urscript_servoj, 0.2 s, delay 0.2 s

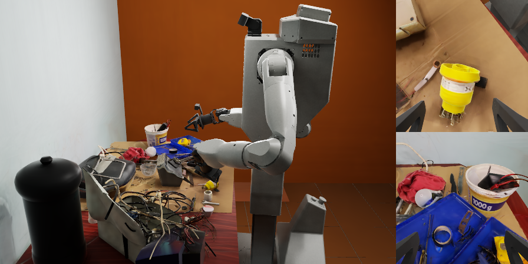R joints 30 -4 -4 126 -3 -26 0, 453 -255 185, 94 -2 -33, -1 -100 3, 89. L joints -5 63 -37 -120 -15 -1 59, 271 178 73, -14 -52 -84, -85 50 -16, 69. Camera 90 1793 901, 14 -93 -34, -99 -15 0
servoj([0.5269, -0.0679, -0.0645, 2.2063, -0.0587, -0.4518, -0.0062]) # right
rq_move(3) # right
servoj([-0.0906, 1.0938, -0.6447, -2.0998, -0.2684, -0.0144, 1.0375]) # left
rq_move(59) # left

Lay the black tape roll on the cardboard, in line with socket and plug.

servoj([0.4296, -0.2098, -0.0478, 2.1314, -0.0524, -0.6040, 0.1234]) # right
rq_move(166) # right
servoj([-0.0986, 1.1612, -0.5619, -2.0940, -0.0997, -0.0386, 1.0425]) # left
rq_move(124) # left
